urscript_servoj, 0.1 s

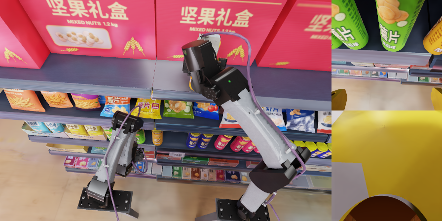R joints 44 104 124 -54 48 23, 406 -61 751, 92 -15 -36, -15 -99 5, 78. L joints -15 159 24 86 -13 -14, 290 240 156, 68 5 -73, 7 -100 0, 83. Camera -85 46 1173, 55 2 -84, 7 -100 2
servoj([0.7617, 1.8102, 2.1672, -0.9383, 0.8367, 0.4051]) # right
rq_move(41) # right
servoj([-0.2620, 2.7784, 0.4206, 1.5061, -0.2267, -0.2464]) # left
rq_move(28) # left

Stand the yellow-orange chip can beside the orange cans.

servoj([0.7584, 1.7946, 2.1435, -0.8985, 0.8212, 0.4056]) # right
rq_move(78) # right
rq_move(26) # left
